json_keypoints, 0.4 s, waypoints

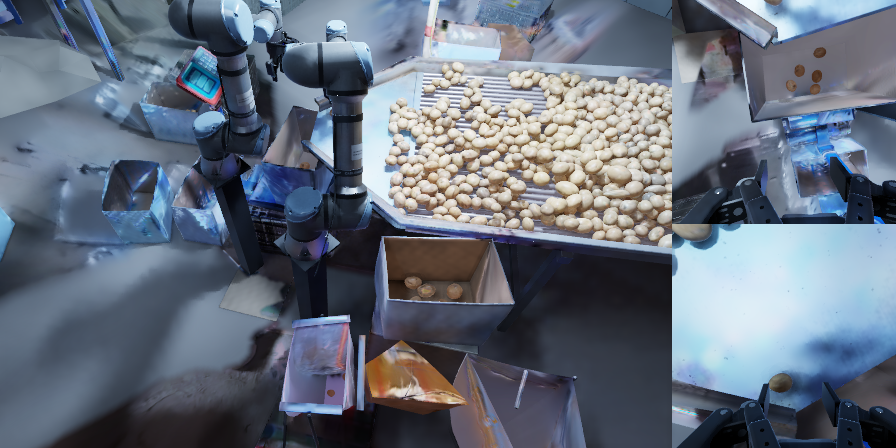R 538 159 89, 0 0 -100, -100 -9 0, 58. L 438 406 130, 0 0 -100, -93 -38 0, 67. Camera -490 -894 1203, 41 43 -80, 72 -70 0
{"right": {"points": [538.4, 159.0, 208.9, 576.8, 162.3, 88.8, 499.5, 155.5, 89.0]}, "left": {"points": [437.6, 405.5, 250.0, 397.6, 389.4, 130.0, 477.7, 422.2, 130.0]}}

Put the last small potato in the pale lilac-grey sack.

{"right": {"points": [553.2, 193.7, 186.5, 591.6, 196.9, 66.4, 514.3, 190.4, 66.5]}, "left": {"points": [437.9, 405.8, 250.4, 398.3, 389.8, 130.3, 477.9, 422.5, 130.5]}}
